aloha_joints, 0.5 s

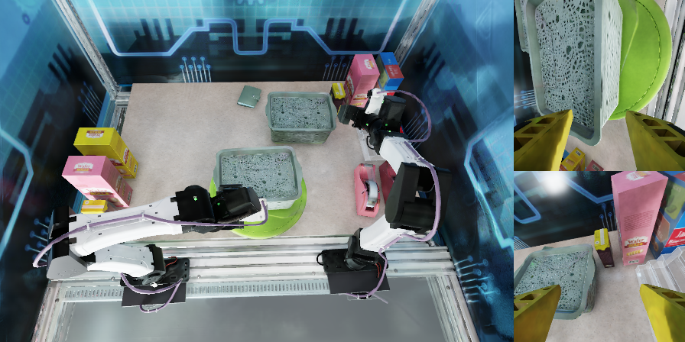R joints -14 89 55 4 -19 5, 453 -362 178, 87 12 -48, 0 -97 -24, 91. L joints -77 71 62 -57 -26 23, 136 51 189, 51 -26 -82, -85 0 -53, 62. Camera -173 33 931, 48 -5 -87, -7 -100 2
[-1.337, 1.245, 1.090, -0.987, -0.452, 0.394, 0.67, -0.252, 1.553, 0.959, 0.065, -0.333, 0.085, 0.97]

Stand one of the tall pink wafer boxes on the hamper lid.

[-1.337, 1.245, 1.090, -0.987, -0.454, 0.394, 0.67, -0.338, 1.934, 1.207, 0.453, -0.339, -0.107, 0.99]
